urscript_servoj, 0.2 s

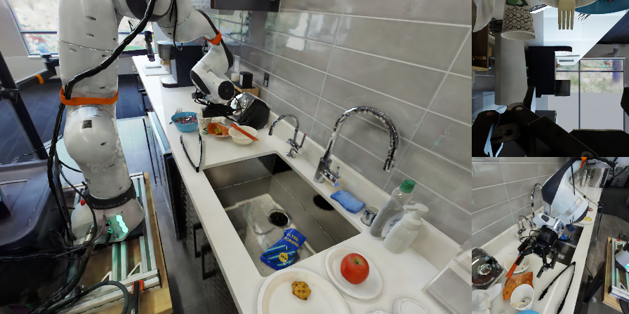R joints 4 12 32 -130 102 135 -142, 428 476 409, 3 93 -38, -100 3 1, 88. Camera 120 -614 810, 34 75 -56, 92 -38 5
servoj([0.0778, 0.2158, 0.5526, -2.2717, 1.7872, 2.3540, -2.4742])
rq_move(2)

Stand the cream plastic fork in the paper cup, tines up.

halt
